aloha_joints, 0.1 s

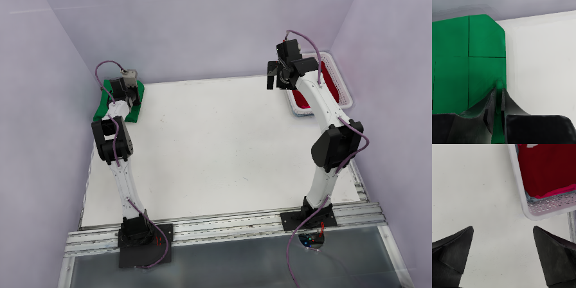R joints 10 109 113 -56 21 14, 467 -270 240, 62 -24 -75, -22 -97 12, 89. L joints 8 143 111 -4 13 9, 643 371 38, 81 -10 -57, -12 -99 0, 9. Camera -162 47 964, 48 -3 -88, -9 -100 -1
[0.144, 2.494, 1.940, -0.067, 0.219, 0.160, 0.10, 0.181, 1.910, 1.968, -0.972, 0.364, 0.240, 1.00]

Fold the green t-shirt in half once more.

[0.093, 2.375, 1.758, 0.005, 0.178, 0.129, 0.00, 0.181, 1.910, 1.968, -0.972, 0.364, 0.240, 1.00]
